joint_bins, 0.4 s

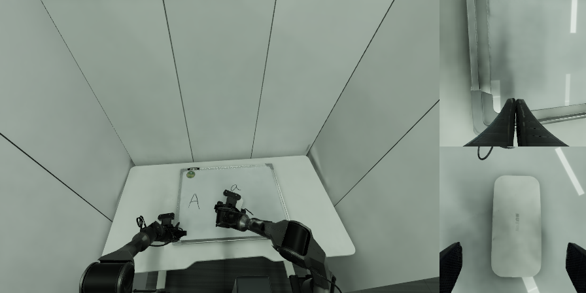R joints 58 119 -83 -38 60 100, 324 -24 99, 47 -22 -85, -41 -91 1, 88. L joints -2 84 -27 -36 24 27, 236 240 49, 21 -26 -94, -2 -97 26, 0. Camera -43 41 958, 68 -2 -74, -6 -100 -2

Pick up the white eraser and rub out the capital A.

118 142 136 117 106 138 223 128 139 132 105 117 153 0
